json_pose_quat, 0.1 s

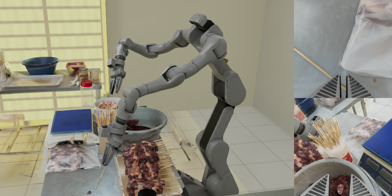R 553 -86 286, 35 70 -63, 65 -66 -37, 32. L 707 290 19, 40 5 -92, 15 -99 1, 9. Camera 968 1692 905, -32 -88 -34, -94 34 0
{"right": {"position": [0.553, -0.086, 0.286], "rotation": [0.310, -0.861, -0.270, -0.300], "gripper": 0.032}, "left": {"position": [0.707, 0.290, 0.019], "rotation": [0.009, -0.976, -0.073, -0.204], "gripper": 0.009}}

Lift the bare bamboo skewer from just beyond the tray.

{"right": {"gripper": 0.033}, "left": {"position": [0.711, 0.300, 0.018], "rotation": [0.005, -0.976, -0.024, -0.215], "gripper": 0.008}}
